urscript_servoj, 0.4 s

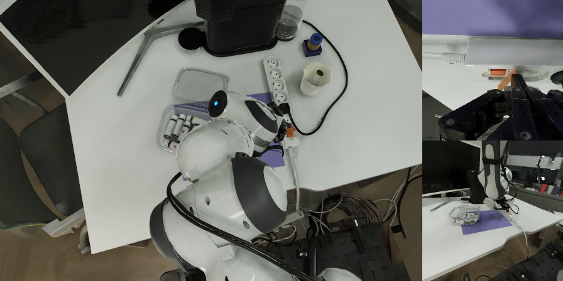R joints 41 44 -43 -129 -25 155 122, 500 -159 59, -6 -66 -75, 100 -7 -1, 0. Camera 182 156 1163, 28 -6 -96, -22 -97 0
servoj([0.7175, 0.7753, -0.7551, -2.2498, -0.4317, 2.6988, 2.1211])
rq_move(255)

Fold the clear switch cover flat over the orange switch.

servoj([0.7631, 0.7751, -0.7886, -2.3163, -0.4451, 2.7505, 2.1577])
